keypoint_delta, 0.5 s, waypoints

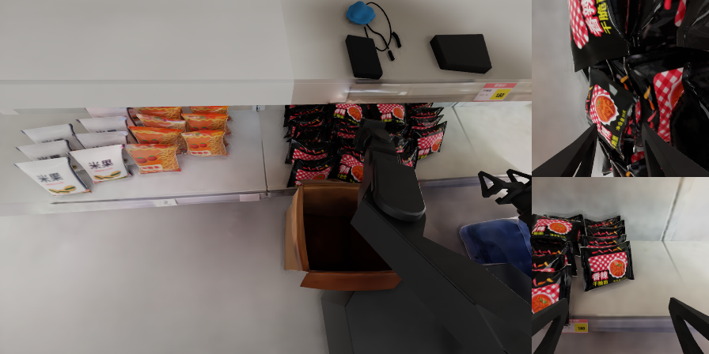R 775 618 281, -10 38 92, 99 0 11, 99. L 398 677 468, 8 56 82, -4 83 -56, 43. Camera 820, 9 93 37, 100 -10 0

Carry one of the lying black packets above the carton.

R500500500504500500496500499 L505525534499497507502486507
